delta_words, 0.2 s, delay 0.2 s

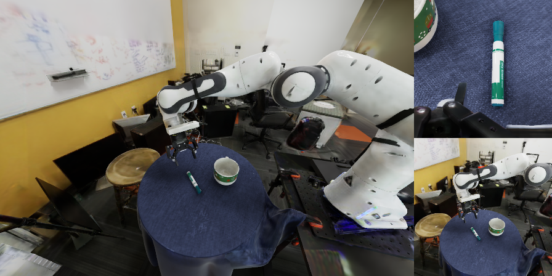R -82 464 449, 31 82 -48, -85 1 -53, 89. Camera 557, 2 58 82, 100 -3 0

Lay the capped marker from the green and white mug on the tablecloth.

R left 1 up 12 near 3 tipnear 1 close 1
